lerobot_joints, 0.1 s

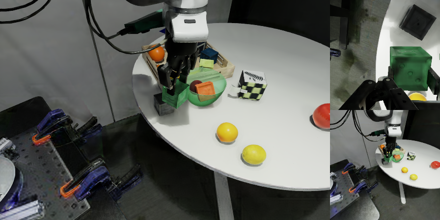R joints 25 15 -32 -139 20 149 58, 478 -79 155, -2 3 -100, 99 15 -2, 50. Camera 158 -384 511, 47 52 -71, 74 -67 1
{"j1.pos": 24.8, "j2.pos": 15.1, "j3.pos": -32.4, "j4.pos": -138.7, "j5.pos": 19.5, "j6.pos": 149.4, "j7.pos": 57.7, "grip.pos": 56}

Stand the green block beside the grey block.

{"j1.pos": 22.6, "j2.pos": 23.1, "j3.pos": -29.5, "j4.pos": -135.0, "j5.pos": 27.1, "j6.pos": 153.3, "j7.pos": 59.7, "grip.pos": 12}
